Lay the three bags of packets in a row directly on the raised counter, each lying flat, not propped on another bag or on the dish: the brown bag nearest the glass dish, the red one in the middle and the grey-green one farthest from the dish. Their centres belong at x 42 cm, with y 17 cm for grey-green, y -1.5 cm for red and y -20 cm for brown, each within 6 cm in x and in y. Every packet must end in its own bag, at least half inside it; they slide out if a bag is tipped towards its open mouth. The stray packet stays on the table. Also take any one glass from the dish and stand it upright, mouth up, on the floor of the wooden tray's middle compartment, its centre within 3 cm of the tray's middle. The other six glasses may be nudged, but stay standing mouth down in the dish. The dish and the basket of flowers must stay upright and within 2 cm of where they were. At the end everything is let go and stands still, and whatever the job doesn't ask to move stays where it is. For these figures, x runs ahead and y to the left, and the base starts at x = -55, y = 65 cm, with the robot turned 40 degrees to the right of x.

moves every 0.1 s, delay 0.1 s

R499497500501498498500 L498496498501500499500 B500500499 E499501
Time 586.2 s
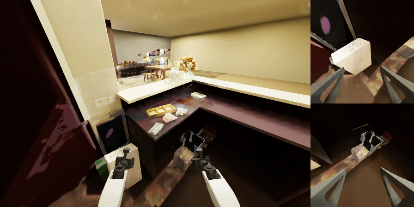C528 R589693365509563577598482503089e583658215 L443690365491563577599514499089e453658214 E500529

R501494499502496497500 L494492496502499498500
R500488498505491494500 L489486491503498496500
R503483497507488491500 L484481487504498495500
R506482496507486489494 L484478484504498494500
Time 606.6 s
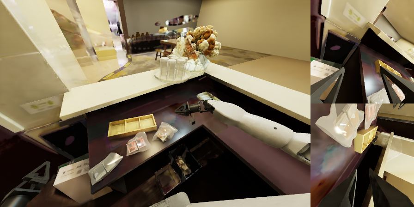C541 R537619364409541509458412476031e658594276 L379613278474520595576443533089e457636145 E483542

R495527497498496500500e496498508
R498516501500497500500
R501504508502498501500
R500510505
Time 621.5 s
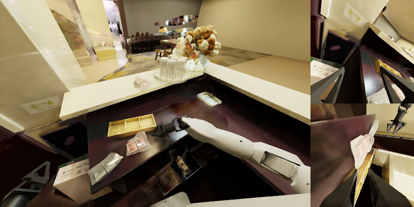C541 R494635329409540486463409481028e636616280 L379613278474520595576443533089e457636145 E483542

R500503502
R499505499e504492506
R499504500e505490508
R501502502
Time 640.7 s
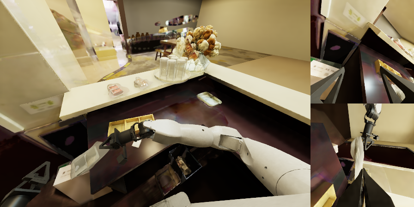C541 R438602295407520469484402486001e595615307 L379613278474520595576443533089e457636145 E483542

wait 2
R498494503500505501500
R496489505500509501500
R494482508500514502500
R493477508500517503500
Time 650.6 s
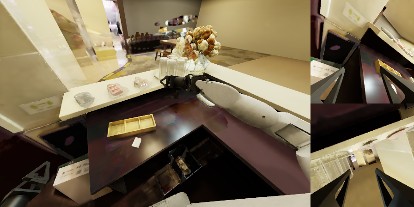C541 R516568385435533569424467444065e642586301 L379613278474520595576443533089e457636145 E483542

R529495515504501492500
R526494513503500493506
R526494513504497492505
R533493516505497490500
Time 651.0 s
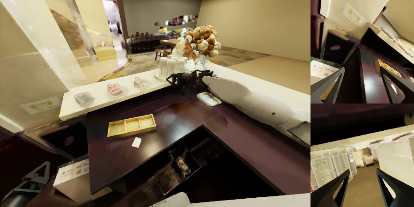C541 R526566390437537569423479440070e649580298 L379613278474520595576443533089e457636145 E483542

R529494515503500493500
R527494515503500493505
R527493515504497492505
R533493518504497491500
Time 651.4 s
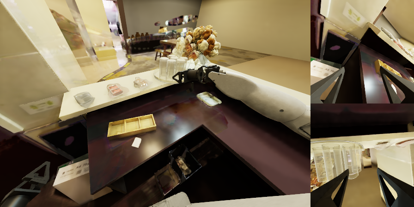C541 R536564395439540568423491437073e654574296 L379613278474520595576443533089e457636145 E483542

R536492526503500493500
R532490530502501496500
R523492527
R518494525
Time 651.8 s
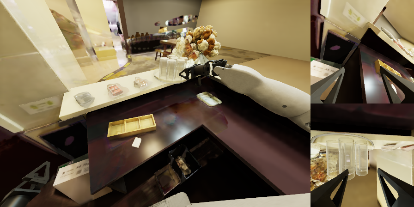C541 R549561405441542569424500435075e656570295 L379613278474520595576443533089e457636145 E483542

R515495523
R512495520
R510495516e498492505
R507496512e499491504
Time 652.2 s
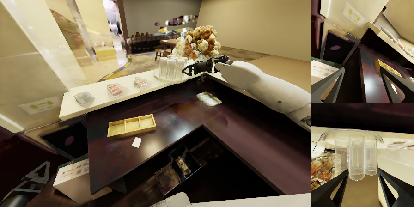C541 R555561413441543569424500435075e655569297 L379613278474520595576443533089e457636145 E483542

R507493510
R508489509
R506493508
R505496507
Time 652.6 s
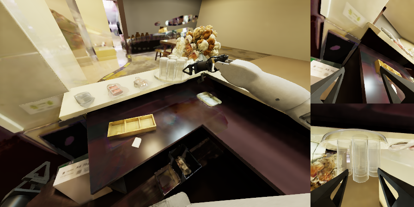C541 R557561417441543569424499435075e654567298 L379613278474520595576443533089e457636145 E483542

R504497507
R504496507
R503497506e500493502
R501497504e501493501
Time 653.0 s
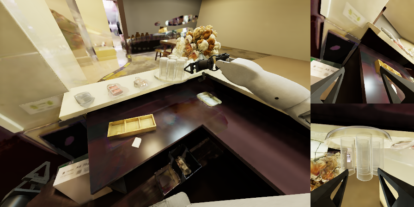C541 R559560420442543569424500435075e654567298 L379613278474520595576443533089e457636145 E483542

R501495501
R502492501
R502496501
R501497501
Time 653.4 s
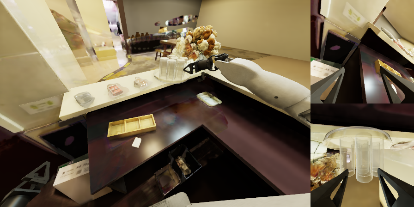C541 R558560420441543568424500435075e654566299 L379613278474520595576443533089e457636145 E483542

R501497501
hold
hold
hold
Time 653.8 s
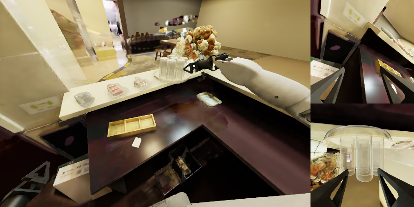C541 R558559420441543569424500435075e653565299 L379613278474520595576443533089e457636145 E483542

hold
R496500503
R492499507
R486497512
R477497515
R476498515
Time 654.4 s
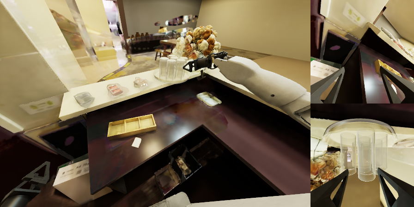C541 R557558424442542570423500436075e651566302 L379613278474520595576443533089e457636145 E483542

R479500514
R484500514e485496515
R485500514e487494513
R489495511
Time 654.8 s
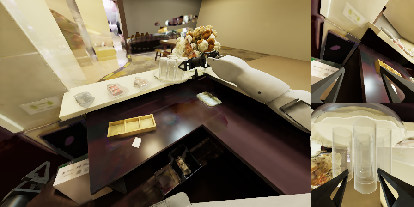C541 R550560429442544569423500436075e644567308 L379613278474520595576443533089e457636145 E483542

R490493508
R494496504501500500460
R497500501500500500460
R498501500500500500460
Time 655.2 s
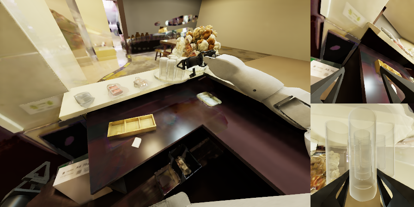C541 R547558432441543569424500435062e641566311 L379613278474520595576443533089e457636145 E483542

R499501500500500499460
R499501500500500499460
R499493499
R500485498
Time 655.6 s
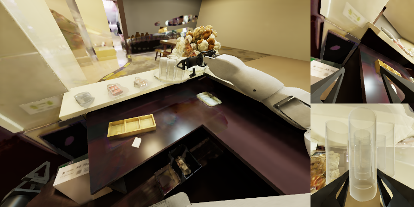C541 R547558432441543569424500435062e641566311 L379613278474520595576443533089e457636145 E483542

R501473496
R503460496e503480502
R503457497502500502490e504478502
R504457498503500502490
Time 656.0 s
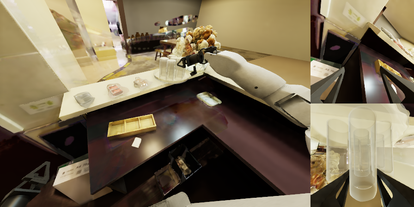C541 R547554431442546567424499435062e641563312 L379613278474520595576443533089e457636145 E483542

R506469500503500502490
R503485500
R501495500
R500495500
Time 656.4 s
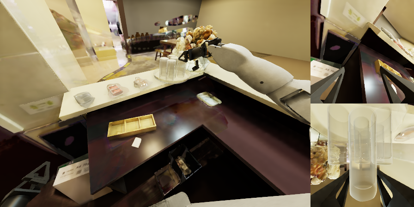C541 R548546430442544568424500435062e641559312 L379613278474520595576443533089e457636145 E483542

R500494500
R500494500
R500495500
R500496500
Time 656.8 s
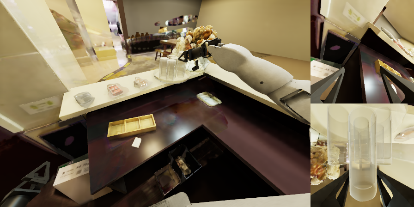C541 R548545430441544568424499435062e641559312 L379613278474520595576443533089e457636145 E483542

R500497500
hold
hold
hold
hold
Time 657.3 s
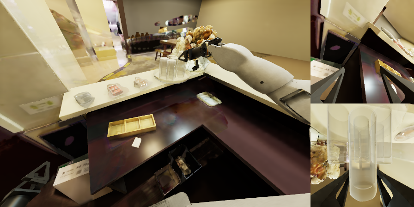C541 R548545430441544568424500435062e642559312 L379613278474520595576443533089e457636145 E483542

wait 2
R504500493499501502490 L505497503500501498500
R508500486498502504490 L511494506500502497500
R515502476497503508490 L521490511501503495500
R518505470495503510490 L528486515502503493500e495500502
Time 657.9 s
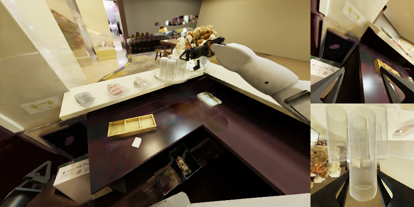C541 R549542427440541569423494436062e645559309 L381613279476521595574441532089e456637146 E483542

R518509472494503508490 L527486514503503493500e491497498
R518510472494504509490e529492470 L526485514502504493500
R514507468495504511490e530490467 L526485513501504493500
R513504468495502510490 L527485514502504493500e491500504
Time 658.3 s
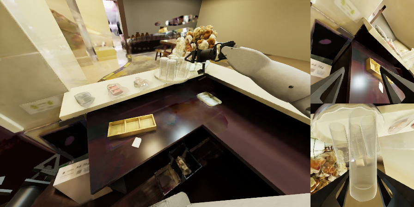C541 R556544416438537569422478442062e655559299 L392608284482522596569433528089e455637147 E483542

R504504473495503510490 L529483516503504493500e488499502
R492510474494504511490 L528486515501504493500
R487514476494503509490 L526486513501503493500
R477516474494501510490 L528483515502503493500e491502509
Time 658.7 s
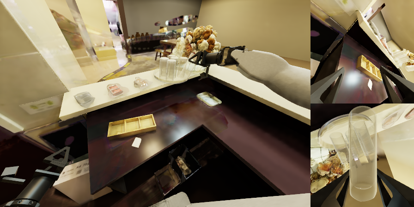C541 R558544406437532571423462449062e663556290 L403603290490521597562425523089e452638150 E483542

R475515476494502511490 L529482515503504492500e489502509
R476515478495502510490 L526484514502504494500
R476516478494502510490 L525485513502503494500
R474515476494502512490 L529482516503503492500
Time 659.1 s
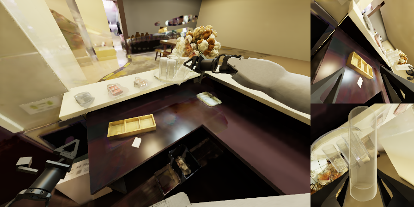C541 R548548397435527571428447455062e664557288 L414598296496520598555418519089e450639154 E483542

R475514477495501511490 L527483514503503492500e498507518
R474516476494501510490 L526483514503503492500e498507519
R473517476493502511490 L527484515502504492500
R473514478495502510490 L526485514502504493500
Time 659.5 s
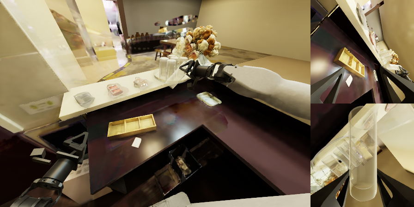C541 R541551389436521573436433463062e664559288 L425593301503518598545412515089e451642161 E483542

R470515475495501511490 L526481514503503493500
R470515474494501512490 L528482515502503492500
R472514476494501511490e491519507 L527484514502503492500
R471515475494501510490e488523509 L525482514503503493500
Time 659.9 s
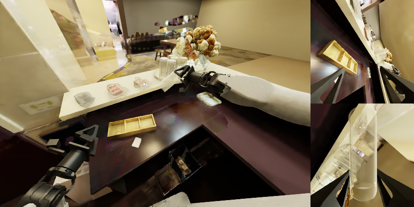C541 R532555380436516575446421471062e661563290 L436588307510516598536407511089e451645170 E483542

R469516474494501512490 L527483515503503492500e497504522
R470520474494500511490 L527485514502503492500e494502519
R470514474495500511490 L525484513502503493500
R470512474495502512490 L526482514502503493500
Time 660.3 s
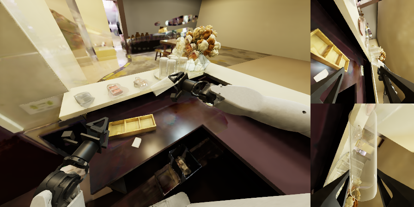C541 R522559372438512577458412480062e657571293 L447583313516512598526404507089e451647179 E483542

R471511475495501511490 L527483514503503492500e496502523
R469513473495500511490 L526483515503503492500e494501522
R469512473495501512490 L526485515502503493500
R471511475496500511490 L523485513502503493500
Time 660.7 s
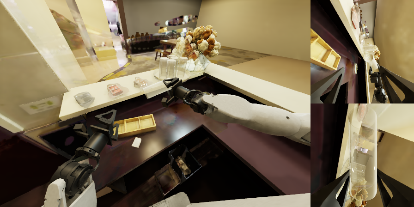C541 R514563364441508580472405489062e650580297 L458576318521507598515401503089e451648188 E483542

R468512472495499512490 L525483515502503492500e498501525
R469511472495501513490e465547503 L526485517502503492500e495499526
R471509474496501512490e464549500 L524487515502503494500
R471510473496500512490e463549496 L519490520501502495500
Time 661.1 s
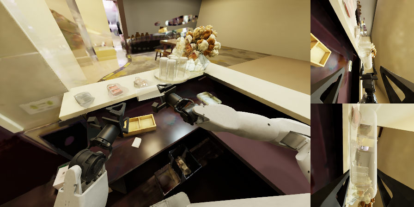C541 R504566357443504582487401495062e639592300 L469571324526502597505400501089e451649197 E483542

R472515473495500510490 L518491526501502495500e498498531
R481507482498500506490 L512493520501501497500e488496522
R489499489500499503490e482527490 L504494518
R495496494e486527486 L502498519
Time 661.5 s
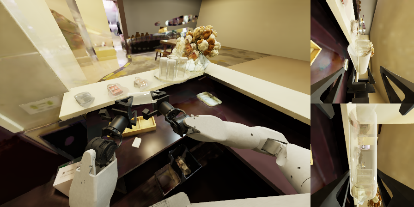C541 R496570349445504583497400502062e628606299 L475569332528500596499400500089e451648207 E483542

R496499495 L506501520
R491508491499497501490 L504498514e486495513
R494503493e490520486 L502497511e482494510
R498496496e488524483 L501499510
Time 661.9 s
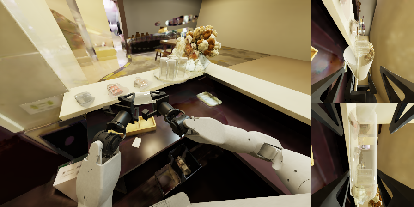C541 R496570349445503583498400503062e625612296 L477569338528500596499400500089e449647212 E483542

R496500495 L500500510
R494507493499497499490 L502499509
Re488520484 L503499508e488495508
R504492503e484525481 L501498506e484494505
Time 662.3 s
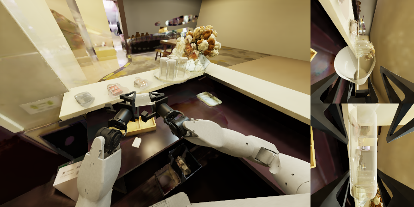C541 R495570348443503582498400502062e623617292 L477569342528500596499400500089e446646215 E483542

R499501498 L500499505
R494511495497498498490 L499500507
R502499502e486518485 L500500506
R506490506502502501490e487517486 L501498503500500500460e491497503
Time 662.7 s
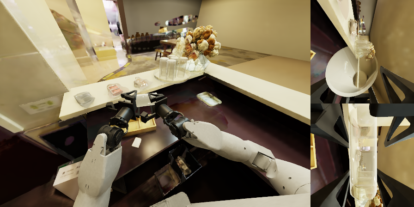C541 R495571347443503582498400502062e619622288 L478569344528500596500400500089e442645216 E483542

L500498501500500500460e491497501
R496508496 L499502500499500501460
L499500500501500501460
L500500501500500501460
